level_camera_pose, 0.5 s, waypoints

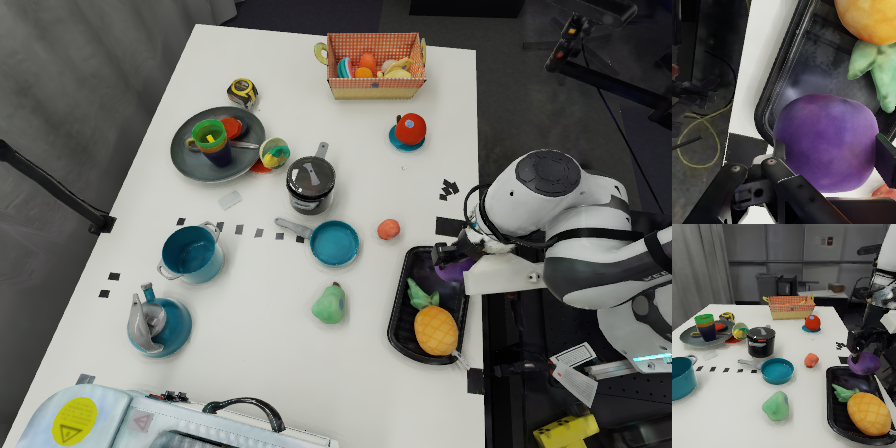R 247 724 261, -2 100 2, -99 -2 -11, 65. Camera 832, 0 90 44, 100 0 0
R562681315498600502401498489065

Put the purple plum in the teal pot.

R544669317493600505410496457040
